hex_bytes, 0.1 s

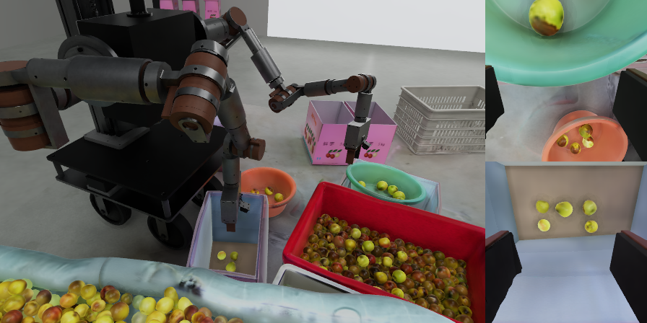R -33 682 667, 0 100 0, -9 0 -100, 57. L 423 631 950, -3 98 -19, -59 -17 -79, 61. Base. Camera 952, 0 56 83, 100 0 0

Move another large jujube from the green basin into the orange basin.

8017F77D98008008003898427E28137FB8027F92F8800800800
